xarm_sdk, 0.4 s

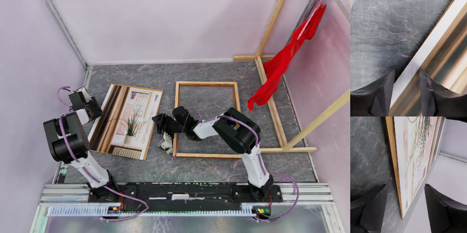R 330 129 33, 16 88 -46, 8 45 89, 55. L 396 440 23, 66 14 -74, 40 -90 19, 37. Camera -163 10 952, 50 3 -87, 0 -100 -3
right.set_servo_cartesian([330.4, 128.9, 32.9, 117.2, -0.2, 169.8])
right.set_gripper_position(529)
left.set_servo_cartesian([395.9, 440.2, 22.8, 165.5, -40.6, 33.6])
left.set_gripper_position(356)

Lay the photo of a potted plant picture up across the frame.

right.set_servo_cartesian([329.4, 127.0, 27.8, 117.7, -0.4, 169.7])
left.set_servo_cartesian([397.4, 440.7, 17.9, 165.4, -40.4, 33.6])
